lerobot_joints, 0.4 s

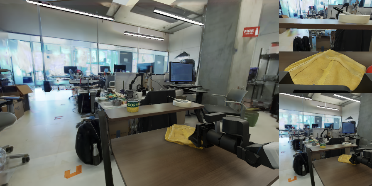R joints 0 190 156 26 1 -1, 752 -1 27, 99 -1 -14, -1 -100 1, 44. Camera 361 471 342, 90 -40 -18, -40 -92 3
{"j1.pos": 0.1, "j2.pos": 189.9, "j3.pos": 156.0, "j4.pos": 25.8, "j5.pos": 0.8, "j6.pos": -0.8, "grip.pos": 60}

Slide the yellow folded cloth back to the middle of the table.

{"j1.pos": -1.0, "j2.pos": 189.4, "j3.pos": 155.0, "j4.pos": 24.6, "j5.pos": 0.9, "j6.pos": 0.5, "grip.pos": 59}
